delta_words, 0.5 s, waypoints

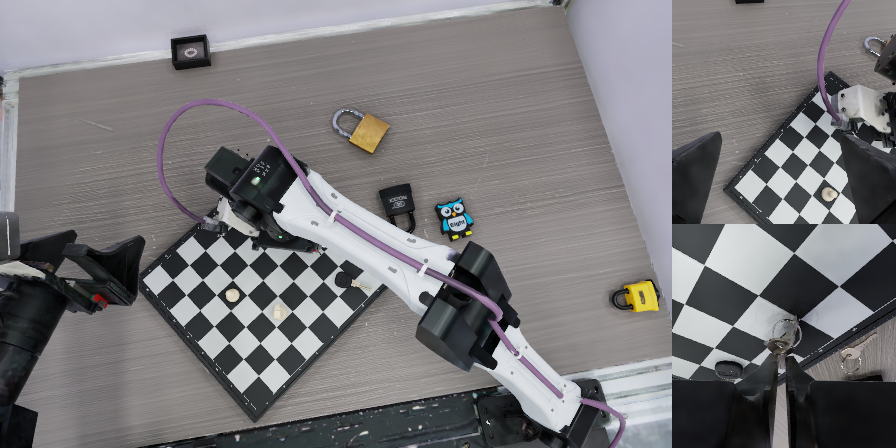R -36 700 164, 1 100 -1, 14 0 99, 8. L -281 509 120, 15 32 93, 98 -17 -10, 87. Camera 755, 0 96 27, 100 0 0

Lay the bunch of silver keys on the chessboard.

R down 2 near 3 tipaway 0 open 26 L right 0
